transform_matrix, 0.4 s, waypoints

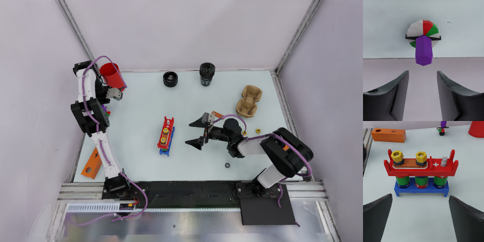R 231 5 150, 20 98 -4, 98 -20 0, 87. L 432 480 119, -1 0 -100, -100 0 1, 42. Camera -183 30 969, 51 1 -86, 0 -100 -2
right matrix: 0.012 0.979 0.204 0.231 0.038 -0.204 0.978 0.005 0.999 -0.004 -0.040 0.150; gripper: 0.087
left matrix: 0.003 -1.000 -0.012 0.432 -1.000 -0.003 0.003 0.480 -0.003 0.012 -1.000 0.119; gripper: 0.042

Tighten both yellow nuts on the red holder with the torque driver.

right matrix: 0.012 0.979 0.205 0.231 0.038 -0.205 0.978 0.005 0.999 -0.004 -0.040 0.150; gripper: 0.088
left matrix: -0.080 -0.996 0.032 0.441 -0.997 0.081 0.017 0.483 -0.019 -0.030 -0.999 0.082; gripper: 0.044
